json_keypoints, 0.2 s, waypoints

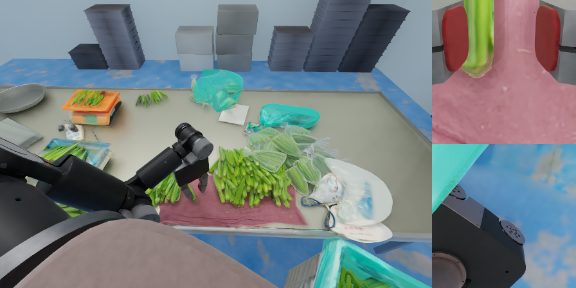R 143 -562 67, 0 0 -100, -79 -61 0, 106. L 386 348 31, 1 0 -100, 88 -48 1, 46. Base. Head 30 48. Camera 66 41 862, 57 34 -74, 51 -86 -1
{"right": {"points": [142.8, -562.5, 186.5, 193.1, -523.8, 66.8, 93.3, -600.6, 66.2]}, "left": {"points": [384.8, 347.6, 150.9, 414.9, 331.9, 31.1, 356.6, 363.9, 30.8]}, "base": [0.0, 0.0, 0.000], "head": [0.525, 0.839]}

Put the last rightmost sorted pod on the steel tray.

{"right": {"points": [143.2, -562.7, 186.6, 193.3, -524.1, 66.8, 93.6, -600.7, 66.4]}, "left": {"points": [387.6, 343.8, 144.5, 418.3, 327.3, 24.4, 356.3, 360.9, 24.7]}, "base": [0.0, -0.1, 0.000]}
